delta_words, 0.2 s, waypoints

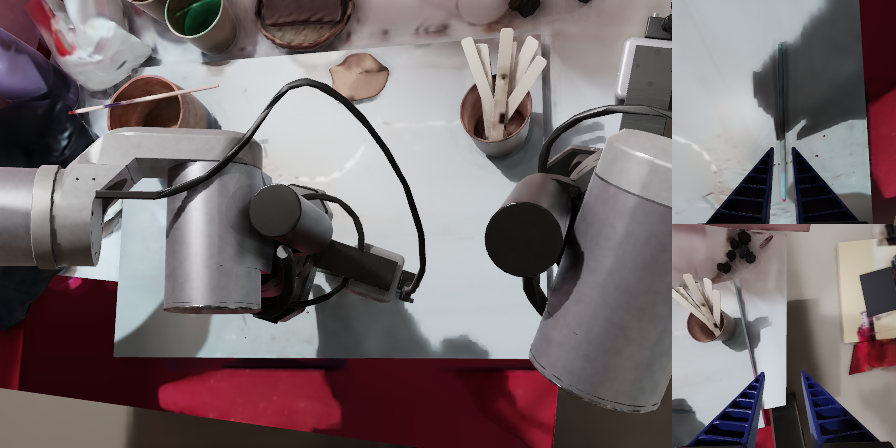R 61 696 156, 9 90 42, 98 0 -21, 39. L -237 832 118, 0 100 0, -30 1 -95, 20. Camera 859, -24 95 18, 97 25 0

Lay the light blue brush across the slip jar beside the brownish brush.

R right 0 open 1 L down 6 close 1
